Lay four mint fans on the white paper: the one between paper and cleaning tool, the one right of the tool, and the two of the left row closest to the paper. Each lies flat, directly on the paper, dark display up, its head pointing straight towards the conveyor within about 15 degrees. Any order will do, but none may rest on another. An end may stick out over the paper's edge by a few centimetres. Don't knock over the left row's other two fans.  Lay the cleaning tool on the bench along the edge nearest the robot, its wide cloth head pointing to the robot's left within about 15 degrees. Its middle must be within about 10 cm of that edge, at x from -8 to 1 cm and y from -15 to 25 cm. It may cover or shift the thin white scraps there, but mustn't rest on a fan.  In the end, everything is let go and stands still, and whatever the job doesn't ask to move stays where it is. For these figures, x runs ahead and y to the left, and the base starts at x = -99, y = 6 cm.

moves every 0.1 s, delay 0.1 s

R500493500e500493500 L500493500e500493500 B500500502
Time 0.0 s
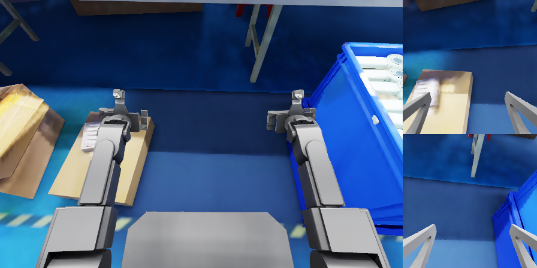C560 R574630351511554584599485497099e578606233 L434631352490553584599514503099e430606234

R498485500e499486500 L497484500e500486500
R498478500e499479500 L497478500e500479500
R499474500e499474500 L498473501e500474501
R499469500e500470500 L498469500e500469501
R499466500e500466500 L498465500e500466500
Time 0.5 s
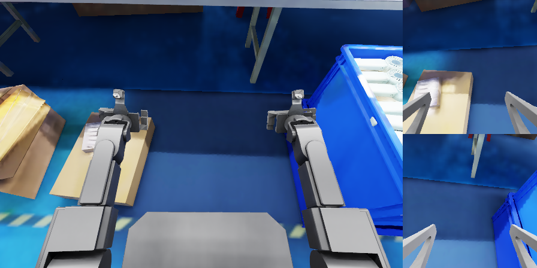C560 R574630350511554583599485497099e578607233 L434631352490553584599514503099e430606234

R499461501e499462500 L498460501e500462500
R499458501e499458500 L498456502e501458500
R499457502e499454500 L498455502e501454500
R500457502e499450500 L497456502e501450500
R500456502e498446500 L497455502e502446500
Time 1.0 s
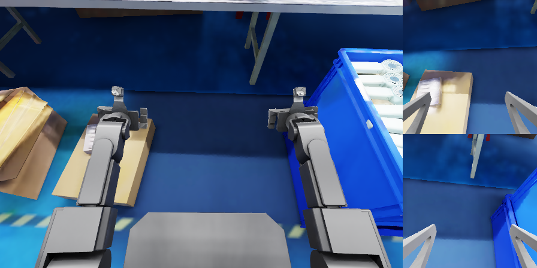C560 R574627350511555583599485497099e578606233 L434628351490554583599513504099e430606234

R500456502e497443499 L497456502e503443500
R499456502e496439499 L498455502e504439500
R499456503e495435499 L498456502e505435499
R499462503e494439499 L498462503e507439499
R499468504e492442499 L498469503e508442499
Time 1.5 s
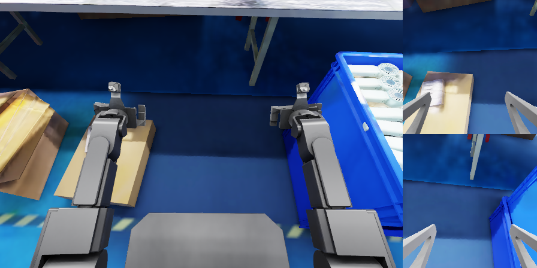C560 R574623349511555583599485497099e579606233 L434624351489554583599514504099e428606234

R499467503e492438499 L498466502e509438499
R500470502e492441499 L498470502e509441499
R499466503e492437499 L498466502e509437499
R499470502e492440499 L497469502e509440499
R499465503e492436499 L498465503e509436499
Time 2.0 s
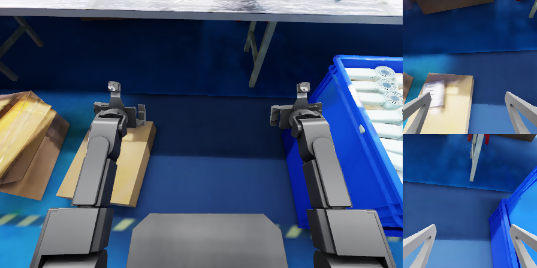C560 R574623350511555583599485497099e579606233 L434623351489554583599514504099e428606234

R499468503e492439499 L497468502e509439499
R499470503e492442499 L498470503e509442499
R499467503e492438499 L497467502e509438499
R499470502e492441499 L497470502e509441499
R499466503e492437499 L497466502e509437499
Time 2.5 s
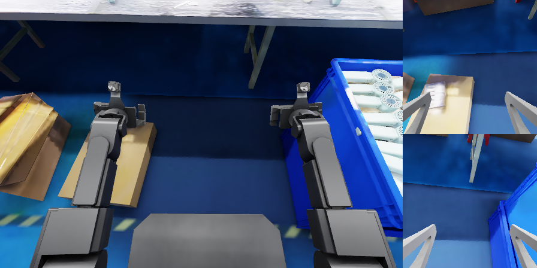C560 R574623350511555583599485497099e579606233 L434623351489554584599514504099e428606234

R499469503e492440499 L497469502e509440499
R499465503e492436499 L497465502e509436499
R499468503e492439499 L497468502e509439499
R499470503e492442499 L497470503e509442499
R500467503e492438499 L497467502e509438499
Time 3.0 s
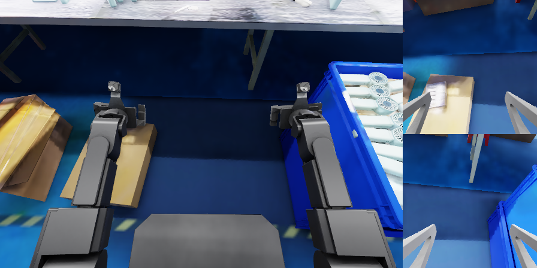C560 R574623350511555583599485497099e579606233 L434623351489554584599514504099e428606234

R500470503e492441499 L497470502e509441499
R500466503e492437499 L497466502e509437499
R500469502e492440499 L497469502e509440499
R500465503e492436499 L497465502e509436499
R500468503e492439499 L497468502e509439499
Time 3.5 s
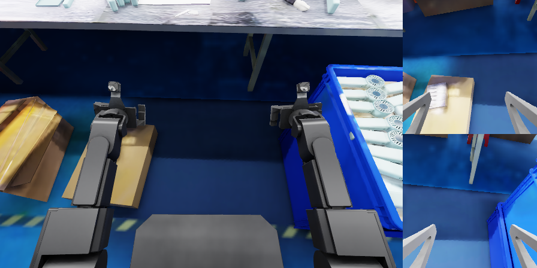C560 R574623350511555583599485497099e579606233 L434623351490554583599514503099e428606234

R499471503e492442499 L498470503e509442499
R500467503e492438499 L497467502e509438499
R500470502e492441499 L497470502e509441499
R500466503e492437499 L497466502e509437499
R500470503e492440499 L497470502e509440499
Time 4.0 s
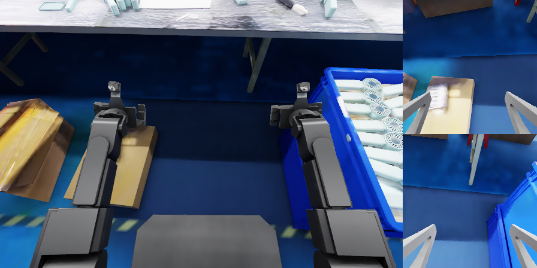C560 R574623350511555583599485497099e579606233 L434623351490554584599514503099e428606234

R500465503e492436499 L497465503e509436499
R500469503e492439499 L497468502e509439499
R499471503e492442499 L498471503e509442499
R500467503e492438499 L497467503e509438499
R500470502e492441499 L497470502e509441499
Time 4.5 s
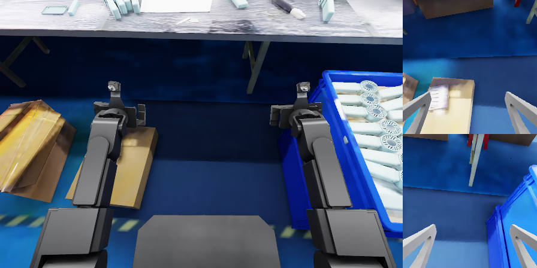C560 R574623350511555583599485497099e579606233 L434623351490554584599514503099e428606234

R500466503e492437499 L497466502e509437499
R500470503e492440499 L497470502e509440499
R500465503e492436499 L497465503e509436499
R500469503e492439499 L497469502e509439499
R499471503e492442499 L498471503e509442499
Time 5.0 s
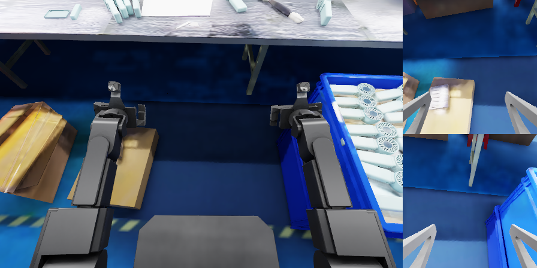C560 R574623349511555583599485497099e579606233 L434623351490554583599514503099e428606234

R500467503e492438499 L497467502e509438499
R500470502e492441499 L497470502e509441499
R500466503e492437499 L497467502e509437499
R500470503e492440499 L497470502e509440499
R500465503e492436499 L497465502e509436499
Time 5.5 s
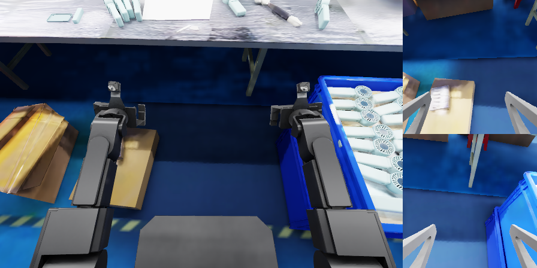C560 R574623350511555583599485497099e579606233 L434623351490554584599514503099e428606234

R500469503e492439499 L497469502e509439499
R500471503e492442499 L498471503e509442499
R500467503e492438499 L497467502e509438499
R500470502e492441499 L497470502e509441499
R500466503e492437499 L497467502e509437499
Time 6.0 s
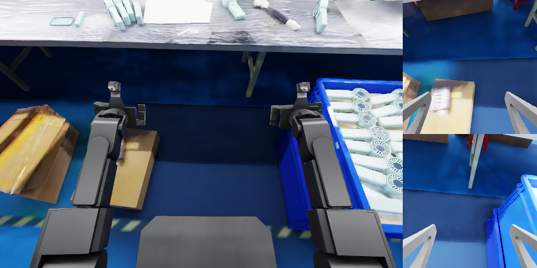C560 R574623350511555583599485497099e579606233 L434623351490554584599514503099e428606234

R500470503e492440499 L497470502e509440499
R499466503e492436499 L497465502e509436499
R500469503e492439499 L497469502e509439499
R499471503e492442499 L498471503e509442499
R500468503e492438499 L497467502e509438499
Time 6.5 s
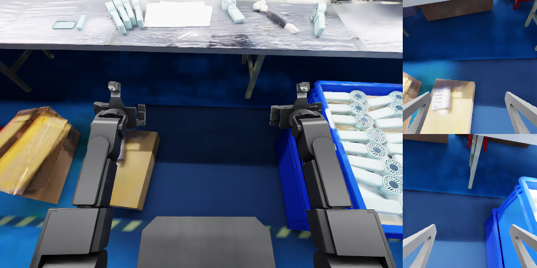C560 R574623350511555583599485497099e579606233 L434623351490554584599514503099e428606234

R500470502e492441499 L497470502e509441499
R500466503e492437499 L497467502e509437499
R500470502e492440499 L497470502e509440499
R500466503e492436499 L497466502e509436499
R500469503e492439499 L497469502e509439499
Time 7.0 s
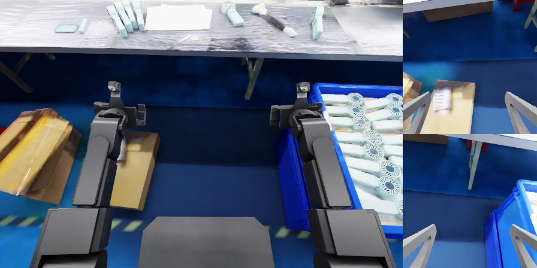C560 R574623350511555583599485497099e579606233 L434623351490554584599514503099e428606234

R500471503e492442499 L497471503e509442499
R500468503e492438499 L497468502e509438499
R500470502e492441499 L497470502e509441499
R500468503e492439499 L497468502e509439499
R500472502e492442499 L497472502e509442499
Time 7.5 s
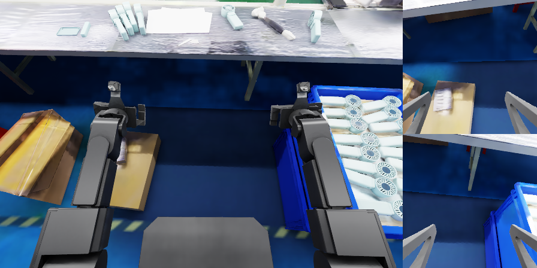C560 R574623350511555583599485497099e579606233 L434623351490554584599514503099e428606234

R500474503e492445499 L497474502e509445499
R500477502e492448499 L497477502e509448499
R500481502e492451499 L496481501e508451499
R499483501e492454499 L496484500e508454499
R500483500e493457499 L498484500e508457499
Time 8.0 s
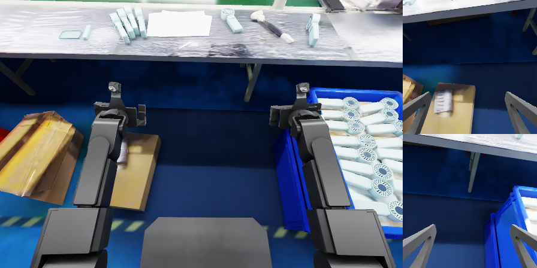C560 R574624350511554584599485497099e579606233 L434624352490553584599514503099e428606234

R500482501e493460499 L499483500e508460499
R501483500e494463499 L499483500e507463499
R500483500e494466499 L498483500e505465499
R498483500e494469499 L499484500e504468499
R497484500e494471499 L500484500e504471499
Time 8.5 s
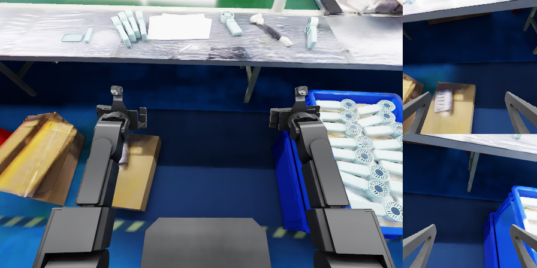C560 R575627350511554584599484497099e579606233 L434628352490553584599514503099e429606234

R498484500e496474499 L500483500e503474499
R500484500e498476499 L500483500e502476500
R500483500e499479499 L499483500e501479500
R500484500e499482500 L500484500e501482500
R500486500e499485500 L500487500e501485500
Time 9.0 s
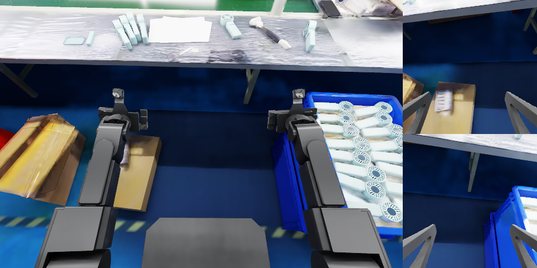C560 R575630350511554583599485497099e578606233 L434630352489553584599514504099e430606234

R500489500e499488500 L501490500e501488500
R499492500 L501493501e501491500
R499495501 L501495501
R499497501 L501498501
R499498501
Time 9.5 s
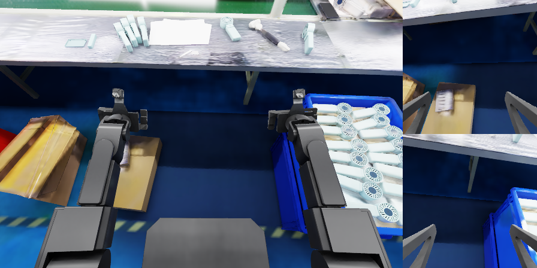C560 R575630350511554583599485497099e578606233 L434630352489553584599514504099e429606235

R499498501
R499498501
hold
L502497502e499499502
L504491508501501498500e494497508
L507481518502501497500e487493518
L510468529504502497500e479488530
L510459535504504496500e471483538
L510459533501504496500e468477542
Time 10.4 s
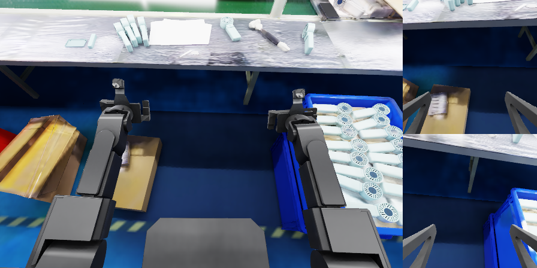C560 R575630350511554584599485497099e578606233 L437624358494553585600506504099e425603242

L510459531499504496500e465471544
L511460528498505496500e463465545
L506463524495504497500e462459545
L500469516491502498500e462453542
L493473510489501500500e463448538
